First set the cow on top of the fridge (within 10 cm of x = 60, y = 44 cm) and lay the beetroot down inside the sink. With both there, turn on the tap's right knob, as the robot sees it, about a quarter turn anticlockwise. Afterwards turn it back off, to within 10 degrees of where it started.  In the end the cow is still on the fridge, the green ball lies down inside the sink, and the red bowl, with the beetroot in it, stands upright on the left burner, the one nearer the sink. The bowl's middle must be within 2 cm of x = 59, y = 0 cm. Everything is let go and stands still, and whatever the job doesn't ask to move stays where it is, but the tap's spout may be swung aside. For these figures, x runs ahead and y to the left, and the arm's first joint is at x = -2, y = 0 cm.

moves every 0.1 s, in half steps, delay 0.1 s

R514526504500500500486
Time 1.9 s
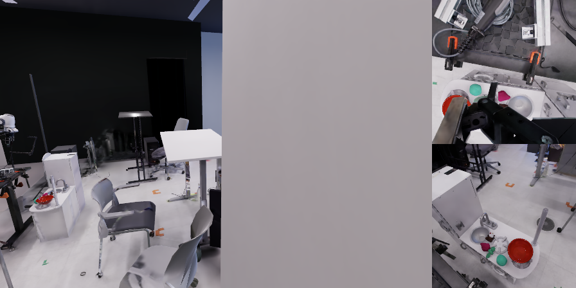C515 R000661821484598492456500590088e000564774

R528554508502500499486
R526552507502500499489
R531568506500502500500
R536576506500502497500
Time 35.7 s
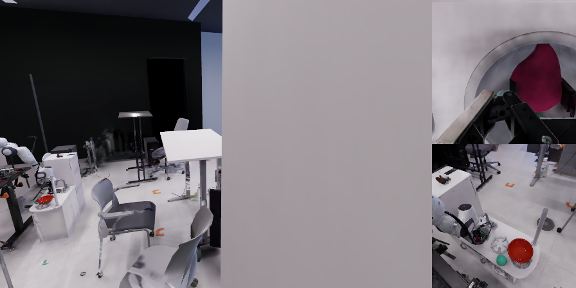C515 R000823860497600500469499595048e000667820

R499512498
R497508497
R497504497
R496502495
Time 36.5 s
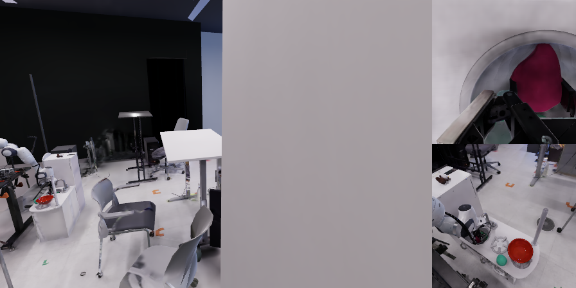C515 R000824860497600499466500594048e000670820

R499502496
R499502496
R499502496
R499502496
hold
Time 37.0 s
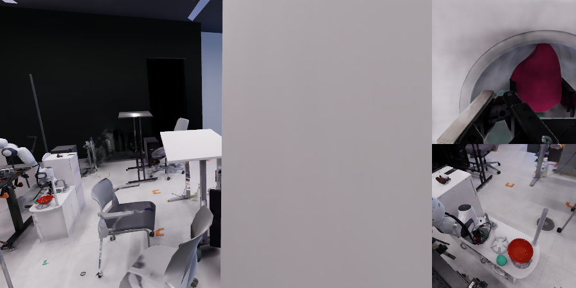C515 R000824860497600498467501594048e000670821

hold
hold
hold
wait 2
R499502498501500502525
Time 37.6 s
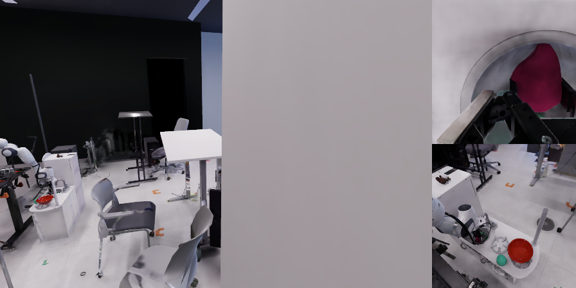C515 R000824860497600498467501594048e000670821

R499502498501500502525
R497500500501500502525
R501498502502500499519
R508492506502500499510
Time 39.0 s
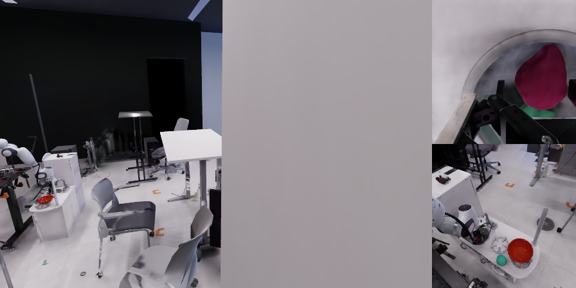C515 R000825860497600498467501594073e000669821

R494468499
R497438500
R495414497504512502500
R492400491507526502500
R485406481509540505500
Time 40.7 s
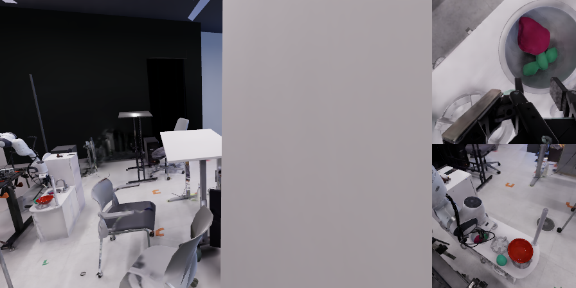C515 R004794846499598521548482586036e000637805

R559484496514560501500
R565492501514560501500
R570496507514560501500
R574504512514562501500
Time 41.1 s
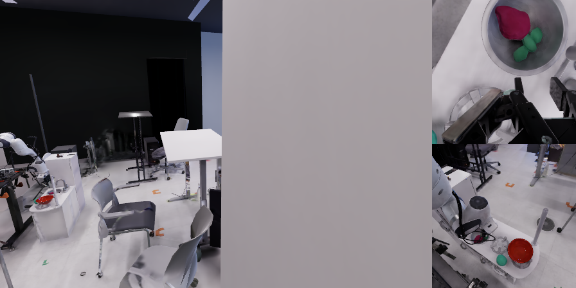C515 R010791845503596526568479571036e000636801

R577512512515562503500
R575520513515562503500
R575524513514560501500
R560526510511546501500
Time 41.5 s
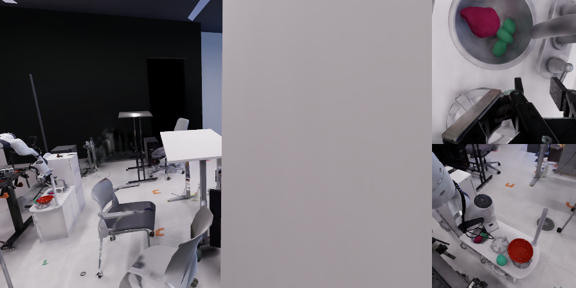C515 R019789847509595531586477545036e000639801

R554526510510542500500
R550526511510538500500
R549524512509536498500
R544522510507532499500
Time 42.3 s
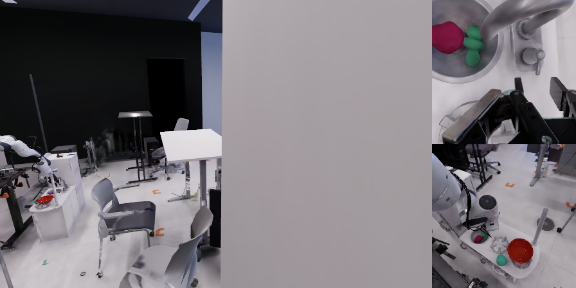C515 R028790849516593534595477519036e000645801

R531522506503522497500
R525520503502516496500
R520520499500512497500
R517520496500510497500
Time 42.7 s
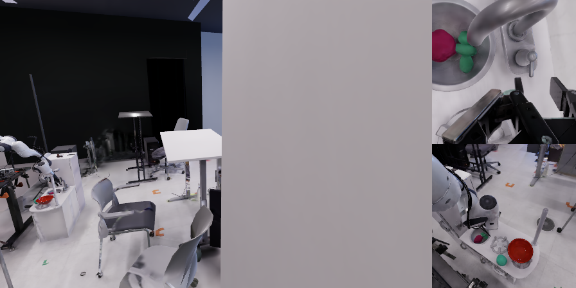C515 R030790850518592535596477513036e000647802

R516518497500510497500
R513518497499510496500
R512516498497508497500
R509514498
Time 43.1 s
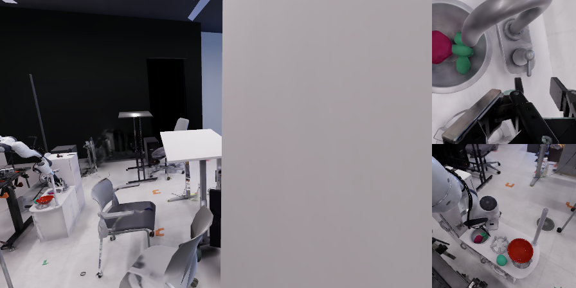C515 R032792850520592534597476509036e000649803

R507508499
R504502499
R503498497
R500496497
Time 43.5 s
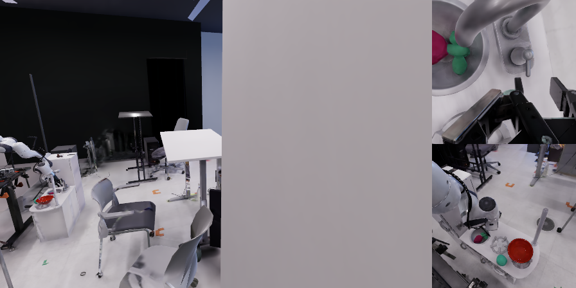C515 R033793850521592533597475508036e000651804

R497496497
R496498498
R494498499
R494498499
R494498499
R494498499
R494498499
R494498499
R496498498
R497496500
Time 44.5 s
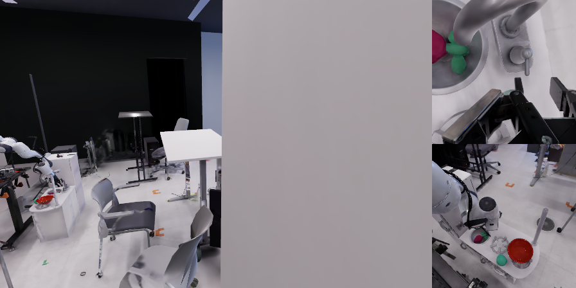C515 R033793850521592533597475508036e000651804

R497496500
R499496498
R499496498
R500496500
R500496500
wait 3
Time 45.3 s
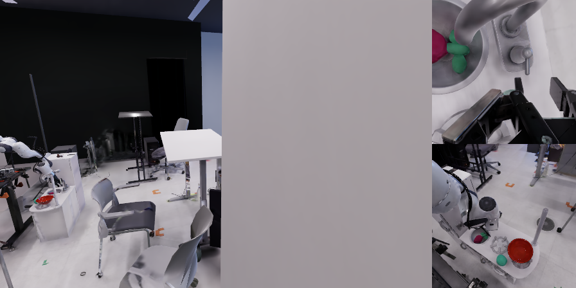C515 R033793849521592533597475508036e000651804

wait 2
R501524507500498500500
R503548513
R508564519
R516578523
R521574522
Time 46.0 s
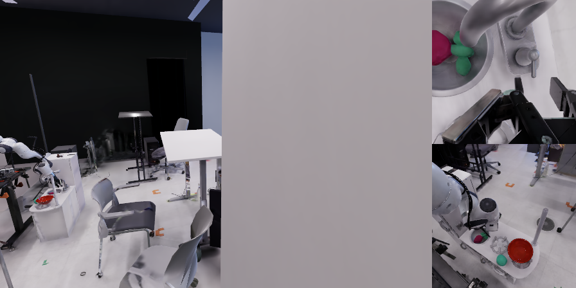C515 R031797851518592534597478508036e000654805

R524566519498498494500
R524548514498498494500
R523532509498498494500
R521522506498498494475
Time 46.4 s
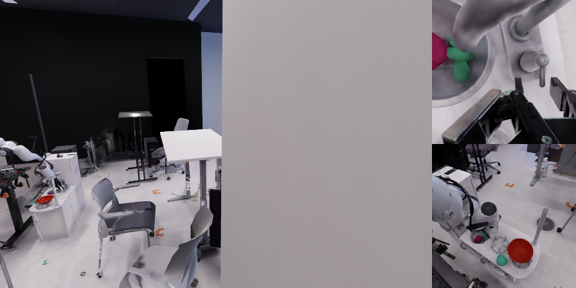C515 R032803853519592534597477508036e000661807

R517518504499498496475
R514516504497498497478
R511518504497498497488
R510516502496492495500
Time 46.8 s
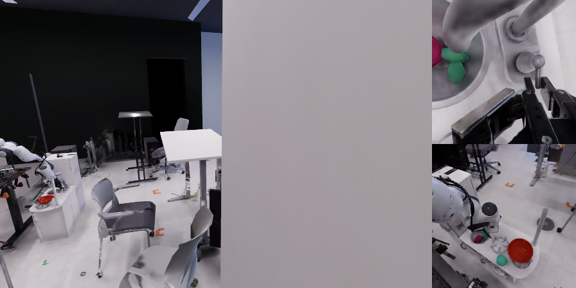C515 R034803853520592534597476509011e000664807

R507514502495486494500
R510510502494476489500
R513508503491468486500
R515506503490458482500
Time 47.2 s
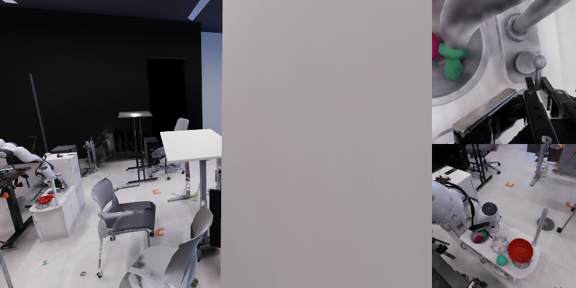C515 R034804853520592533595474517012e000666807

R518504503489454480500
R519502505489452480500
R521500506491450479500
R522498508491450479500
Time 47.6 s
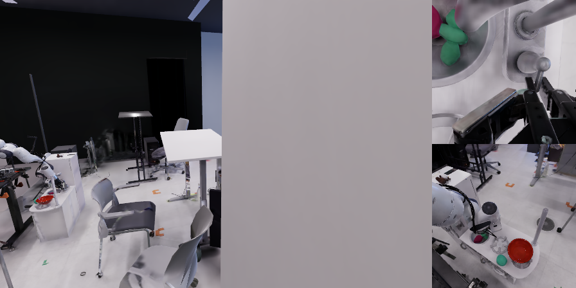C515 R035805854519593532586468539012e000668807

R523498509492450481500
R522498511494452479500
R520496512494452479500
R519496513494452479500
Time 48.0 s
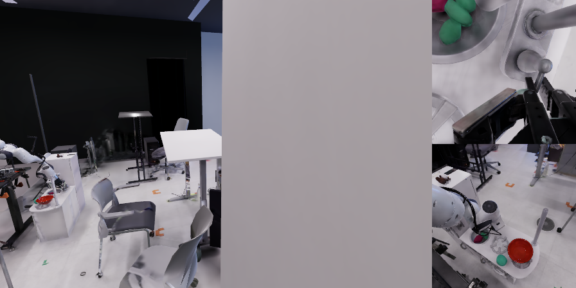C515 R036805855519593531574465557012e000670806

R517496514495452481500
R514494517495452481500
R512494518495452481500
R510492518495452481500
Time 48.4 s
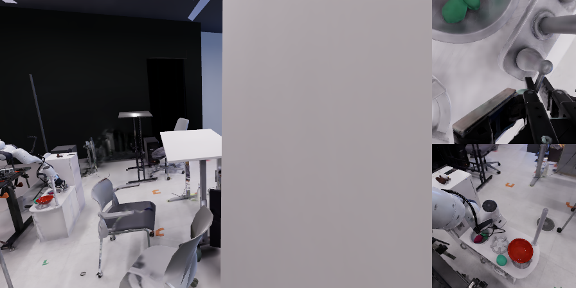C515 R038805856520593531554463575012e000672806

R508492519496452483500
R506492521496452483500
R504490520494450484500e498504501
R502490522493450482500e500500503
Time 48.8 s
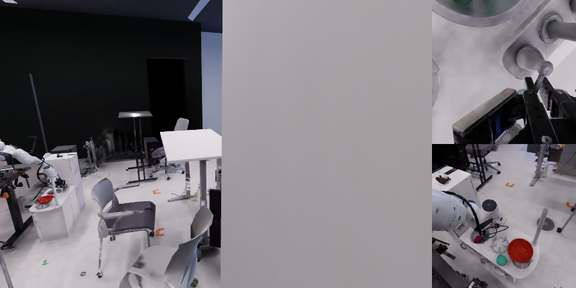C515 R039805857521593531534463587013e000673805

R499490521493448482500
R499490521494450484500
R497490521493452485500
R497490518494458487500
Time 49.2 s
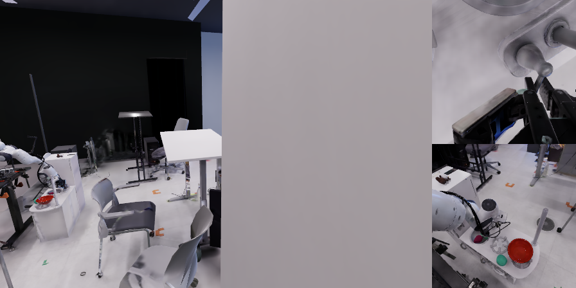C515 R039805858521592532514465593012e000674806

R500490513495466488500
R504490507498476491500
R504492505501484494500
R503492503502490496500
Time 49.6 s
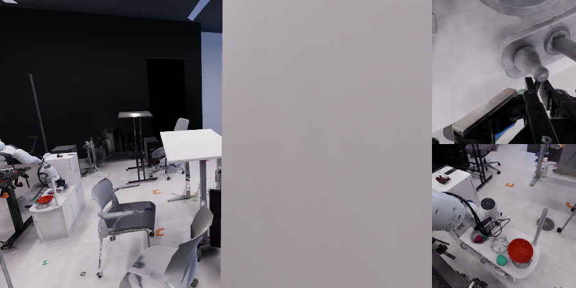C515 R038804860521593532499468595012e000673806

R503492503503492497500
R504492502503494497500
R504492502503494497500
R506492501
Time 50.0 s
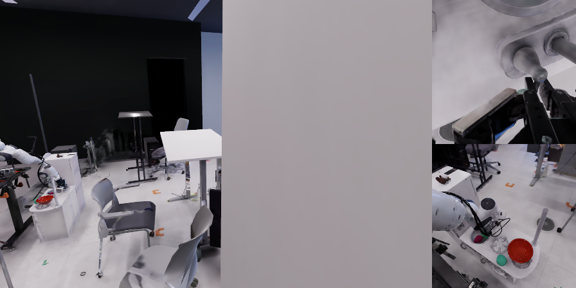C515 R038804860520592533496468595012e000673805

R504494499
R504494499
R503496500
hold
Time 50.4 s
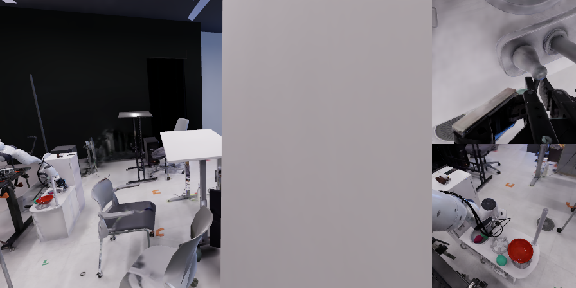C515 R038804860520592534495467594012e000673805

hold
R502498499501506502500
R502498496503512503500
R502498493504524507500
R501500489507534512500
R501500486509542514500
R502500483508548516500
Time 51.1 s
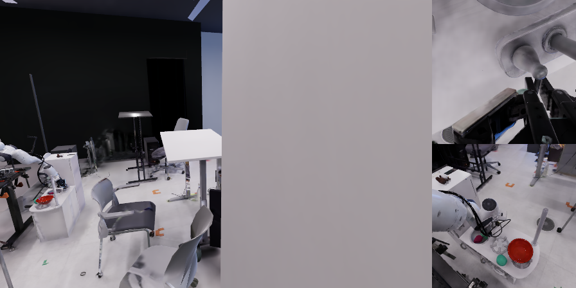C515 R038804860520592534506464593012e000673805

R500500482508550516500
R499500480508550516500
R498500478507550518500
R497502477507550518500
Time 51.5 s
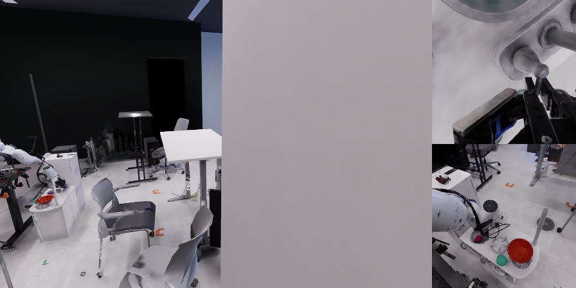C515 R038804858520591535529460587012e000673804

R495502478507550518500
R495502478507550518500
R494502479507550518500
R492502481505552519500
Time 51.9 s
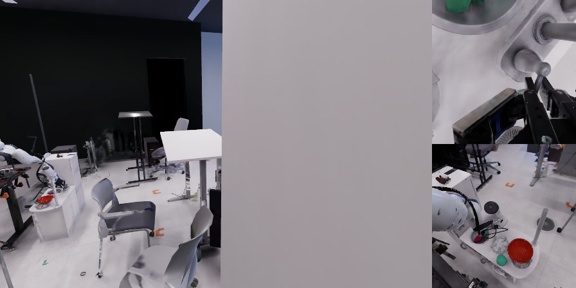C515 R037805856520591536550459576012e000672804

R492502481505552519500e501480523
R490500482504550517500
R492500484504550517500
R490500485504550517500
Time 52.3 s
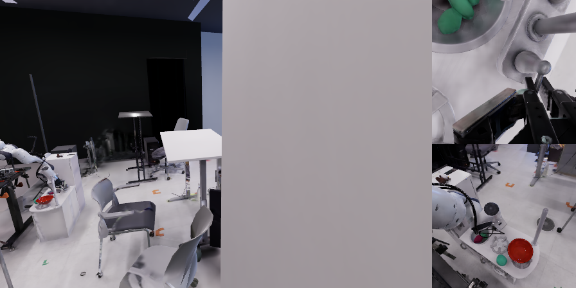C515 R037805855520591536567460562012e000670805

R490500485505552519500
R489498486505552519500
R487498487505552519500
R487496490505552519500
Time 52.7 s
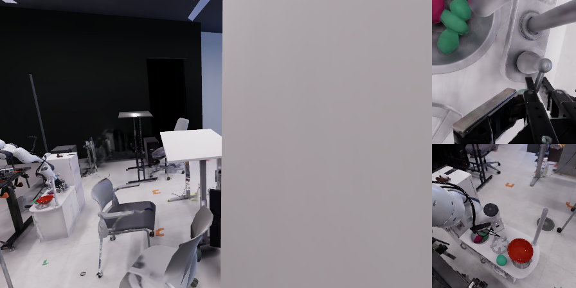C515 R035806854520591535584466541012e000669807

R488496495507552518500
R486496496507550518500
R486496496506542516500
R486498496504536515500
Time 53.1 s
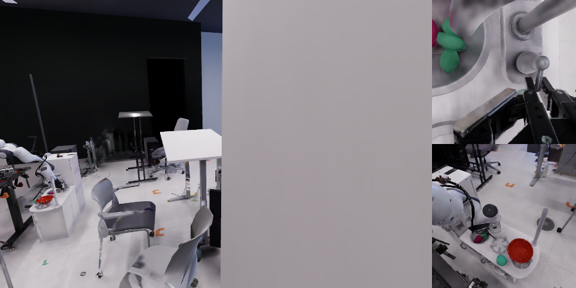C515 R034805854521591535593471520012e000667808

R487498497500526510500
R489498496499518508500
R489500496497512505500
R490500498497510505500
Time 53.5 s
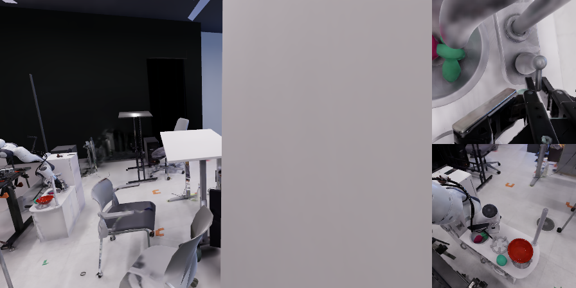C515 R034805853521591535596473513012e000667808

R490500498497508505500
R490500498498508504500
R490500498498506504500
R490502498
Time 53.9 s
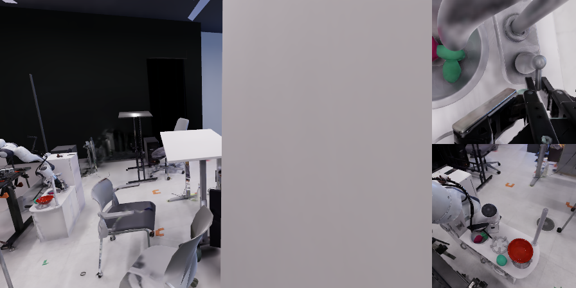C515 R034805853521591534596474510012e000666809

R490502498
R492502499
R490504500
R490504500
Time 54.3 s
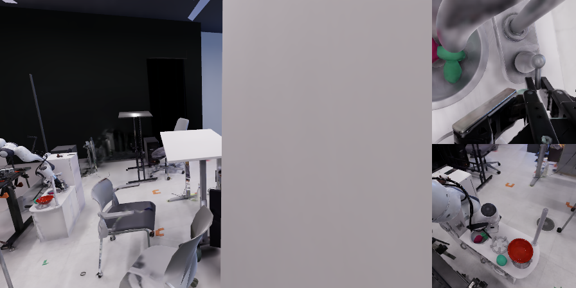C515 R034804853521592533596474509012e000665810

R490504500
R491506502
R496506501500498503522
R501504502500498503522
R505504503501498502519
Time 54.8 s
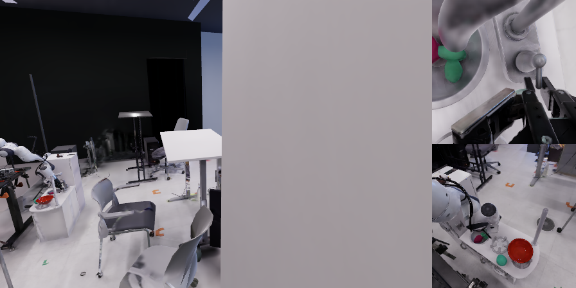C515 R033805852520592533596475509024e000665810

R514498507502498499510
R512468498
R508442488
R513432479497486500500
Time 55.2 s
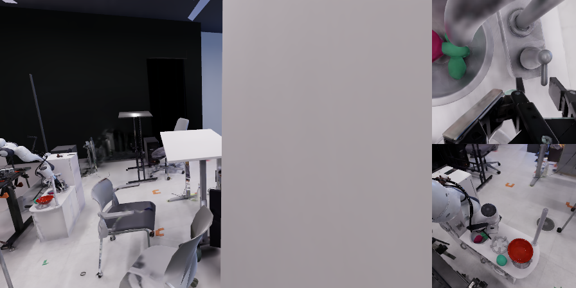C515 R033804851520593532597476509034e000663810

R517430473492470499500
R523442471486456499500
R521456472483448501500
R521470472480444501500
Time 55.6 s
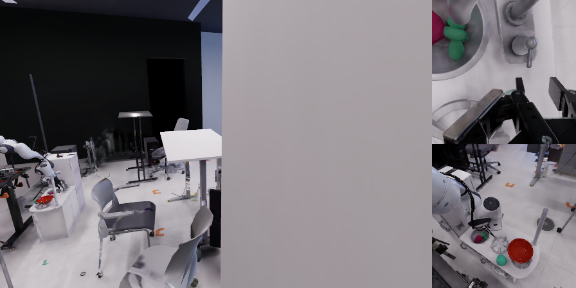C515 R036796845516595528595477523034e000655809

R518478475479442499500
R517484476479440499500
R515486477480440498500
R515488477480440498500
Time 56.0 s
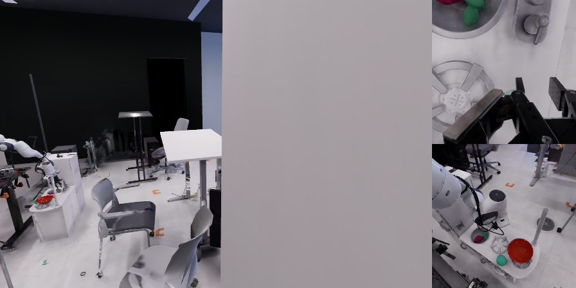C515 R036793838508598520586483548034e000652809

R514488476482440500500
R511490476482438500500
R508490475482438500500
R507492476482438500500
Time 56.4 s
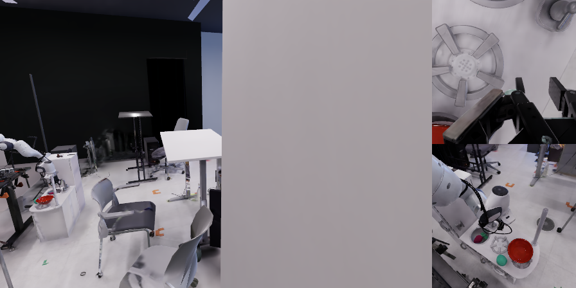C515 R036792831503599511572490569034e000651809

R502494477479438499500
R498496478479438499500
R492496478480436501500
R487498477478436502500
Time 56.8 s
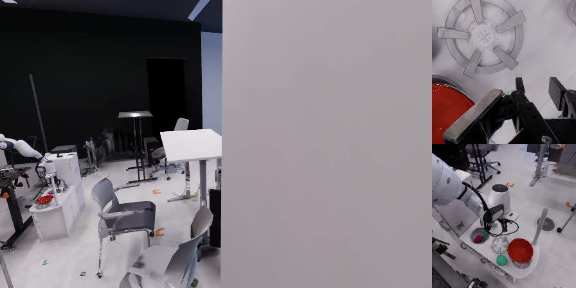C515 R036792826502600502555497584034e000650810

R484496477478436502500
R484496477478438502500
R484496480478438502500
R485498481480436501500
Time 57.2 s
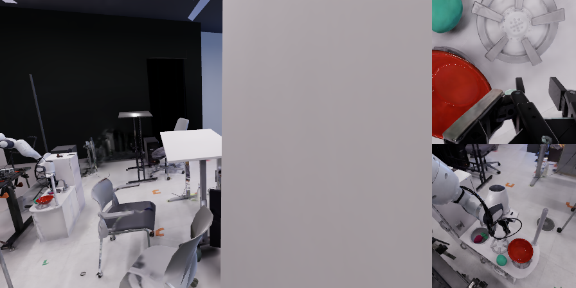C515 R033792818501599489529510595034e000648812

R486500483480436501500
R485502484480436501500
R486502486480436501500
R485504489480436501500
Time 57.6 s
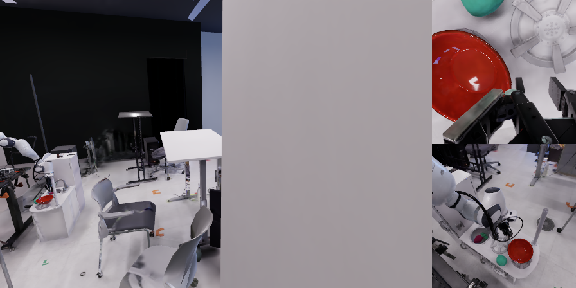C515 R029792811504598478504521598034e000646815

R486504493482436500500
R491502505487450500500
R492502509490454500500
R495502512491456502500
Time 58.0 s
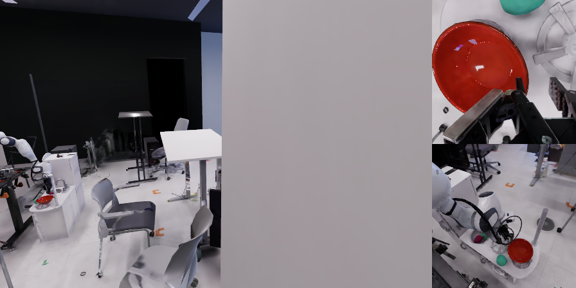C515 R026793806509595471485530594034e000645818

R497502513491458502500
R498504517493460501500
R500504518493462501500
R499506521493462501500
